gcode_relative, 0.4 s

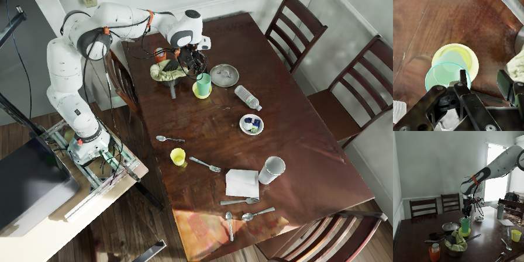R 610 -120 220, -4 -2 -100, -5 100 -2, 44. Camera -47 -800 1296, 33 32 -89, 71 -71 1

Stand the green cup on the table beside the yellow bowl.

G91 G1 X15.1 Y-2.8 Z-12.4 A-0.5 B-0.7 C0.5 S44.2
